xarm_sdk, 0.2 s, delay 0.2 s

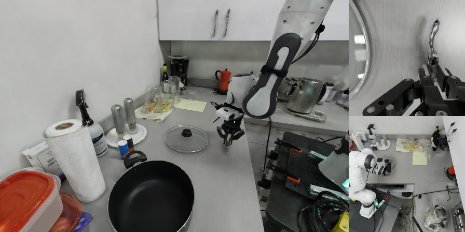R 398 35 35, 0 0 -100, -90 -43 0, 16. Camera 253 641 494, 55 -68 -48, -78 -63 1
arm.set_servo_cartesian([397.7, 35.5, 34.8, 179.9, 0.4, -64.7])
arm.set_gripper_position(155)

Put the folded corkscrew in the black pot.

arm.set_servo_cartesian([400.9, 95.0, 166.5, 179.8, 0.2, -59.0])
arm.set_gripper_position(2)
